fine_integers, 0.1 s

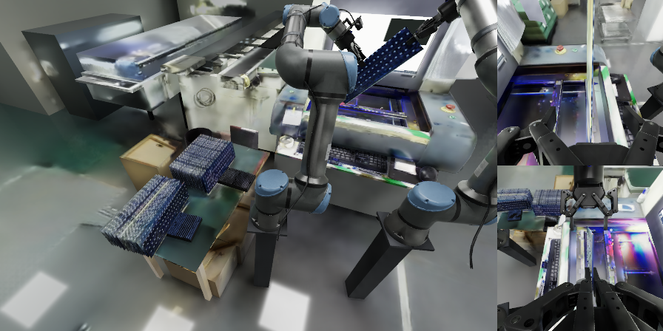R 534 -256 766, 16 59 -79, 97 -25 0, 4. L 580 -118 661, -19 -77 -61, -96 27 -3, 88. Camera -579 292 1007, 74 8 -67, 11 -99 0
53441,-25551,76568,-20957,-16163,-7198,367,58029,-11831,66081,13994,-18679,7255,8756

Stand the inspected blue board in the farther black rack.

53438,-25547,76543,-20964,-16175,-7206,5,57877,-11880,66226,13997,-18703,7265,8360
